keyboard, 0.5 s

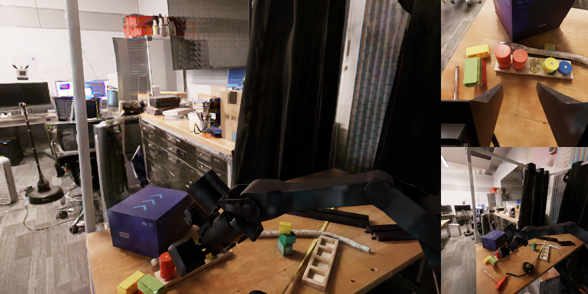R -54 400 543, -44 75 50, 74 0 67, 46. Camera 506, -1 27 96, 100 2 0

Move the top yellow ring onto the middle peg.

> a2 f19 w43 k2 q17 l7
